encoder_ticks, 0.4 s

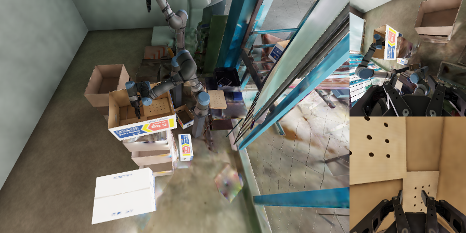R joints 82 -111 -93 -63 117 185, -614 -204 207, -9 -45 -89, -18 -87 46, 58. L joints 40 -92 -32 -162 118 -45, -166 515 697, -23 -47 -85, 11 86 -51, 88. Camera -566 -970 1300, 19 49 -85, 91 -42 -4
2979,787,991,1333,3376,4150,58,2500,1002,1680,205,3393,1534,88

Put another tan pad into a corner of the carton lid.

2961,843,1032,1242,3374,4219,61,2500,1002,1680,205,3393,1534,88
